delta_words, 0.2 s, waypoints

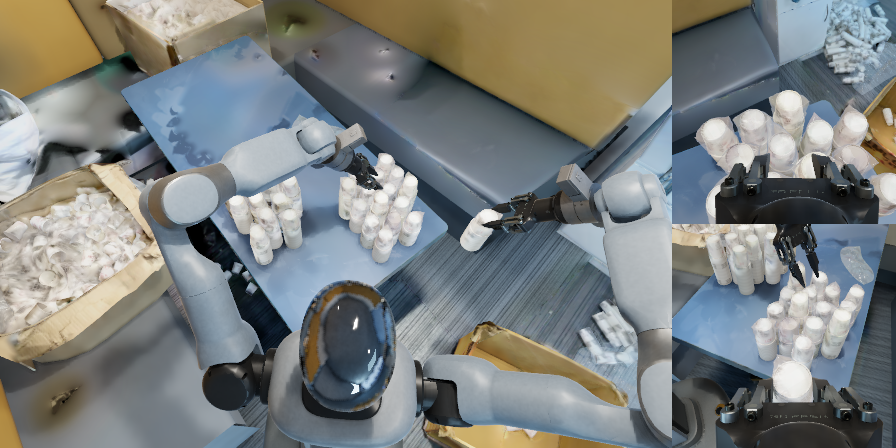R 372 830 457, -53 80 29, 48 0 88, 40. L 132 953 646, 58 80 16, 26 1 -97, 47. Camera 1170, 1 88 47, 100 -1 0

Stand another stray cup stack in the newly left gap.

R right 0 tipaway 0 close 15 L left 1 near 15 cw 1 tipleft 1 open 1
